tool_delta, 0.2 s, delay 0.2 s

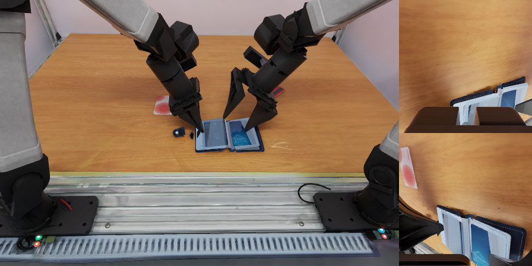R 99 378 412, -56 83 -4, 83 56 -3, 66. L 12 405 414, 48 87 -1, 87 -48 5, 0. Camera 425, 2 71 70, 100 -2 0

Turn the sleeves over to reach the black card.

R496505505498499499501 L496501510503498499500
